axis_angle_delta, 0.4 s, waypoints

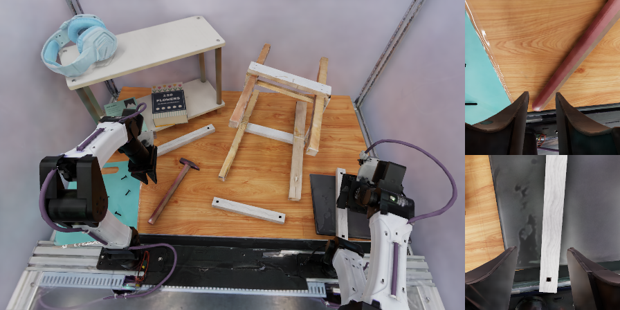R 164 -354 126, 56 -9 -82, -16 -99 0, 56. L 240 283 82, 6 -17 -98, 7 -98 17, 24. Camera -173 15 846, 57 -1 -82, 3 -100 3

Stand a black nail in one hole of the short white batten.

right position: 0.0 0.0 0.0; gripper: 5.5
left position: -3.6 7.0 -0.7; rotation: 0.07 0.28 0.96 32.4; gripper: 2.4
